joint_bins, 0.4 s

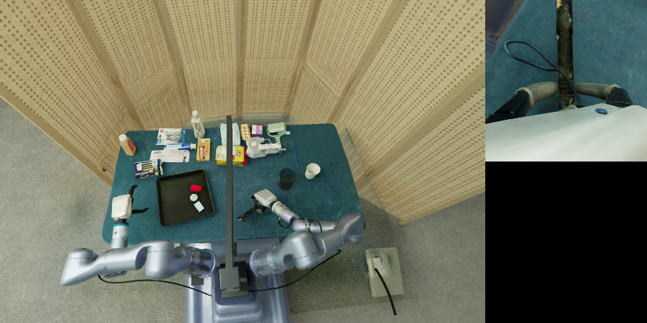R joints 19 -84 22 -105 -64 29 -42, 287 -117 56, -24 40 -89, 85 52 0, 18, tips 3 98 116, -6 119 142, -16 79 90, -33 76 77, -52 81 74. L joints 0 -66 -2 -92 87 92 -6, 300 440 214, 63 -48 -61, 78 37 51, 103, tips 3 53 158, 8 145 159, 23 70 97, 37 78 83, 50 83 70. Camera -106 -13 1333, 47 -3 -88, -3 -100 2

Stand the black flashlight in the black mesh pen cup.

161 180 122 91 190 162 72 0 128 128 128 128 128 128 128 128 128 128 128 128 128 128 128 128 128 128 128 128 128 128 255 128 128 128 128 128 128 128 128 128 128 128 128 128 128 128
